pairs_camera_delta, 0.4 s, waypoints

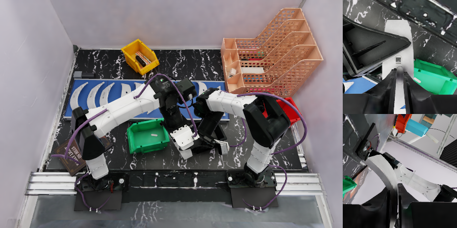R 45 126 815, -52 85 -12, 14 -5 -99, 4. L 22 80 799, 30 77 56, -87 46 -17, 8. Camera 946, 1 -49 -87

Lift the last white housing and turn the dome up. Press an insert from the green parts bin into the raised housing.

R: grip=-4 | L: position x=+0 y=-2 z=+2 rotation rx=+0.9 ry=-0.5 rz=-0.1 grip=-8
